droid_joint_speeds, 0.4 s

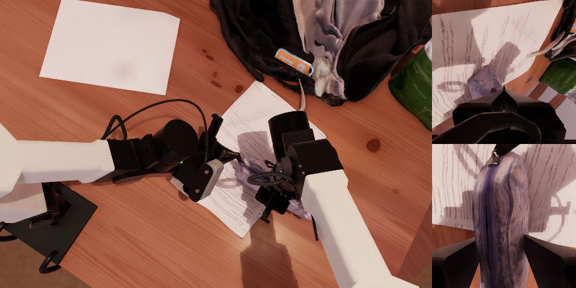R joints 40 115 84 -59 0 128, 280 -60 55, -1 1 -100, 100 1 -1, 44. L joints -39 88 31 19 6 55, 279 47 68, 52 -59 -61, 77 4 63, 2. Camera 144 7 752, 20 11 -97, 52 -85 1

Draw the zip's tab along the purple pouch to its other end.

[-0.01, 0.01, 0.01, -0.02, 0.02, 0.01, 1.00, -0.07, -0.01, 0.16, -0.26, -0.10, 0.36, 1.00]
